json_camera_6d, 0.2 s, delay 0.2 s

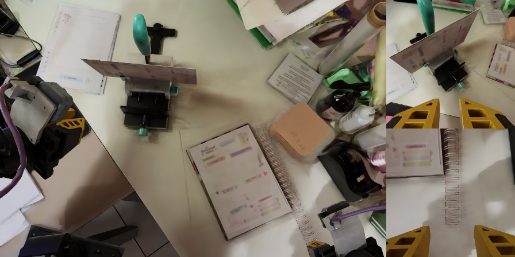R 253 213 629, -15 -12 98, 93 -36 10, 37. L -188 -15 523, 53 -40 75, 75 64 -18, 14. Camera 758, 0 -23 -97
{"right": {"position": [0.253, 0.213, 0.629], "rotation": [-0.340, -0.927, -0.160, 0.929, -0.357, 0.097], "gripper": 0.037}, "left": {"position": [-0.188, -0.015, 0.523], "rotation": [0.404, -0.655, -0.638, 0.748, 0.638, -0.182], "gripper": 0.014}}

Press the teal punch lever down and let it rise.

{"right": {"position": [0.253, 0.213, 0.629], "rotation": [-0.340, -0.927, -0.161, 0.929, -0.357, 0.096], "gripper": 0.038}, "left": {"position": [-0.151, -0.063, 0.534], "rotation": [0.236, -0.848, -0.475, 0.946, 0.313, -0.088], "gripper": 0.014}}
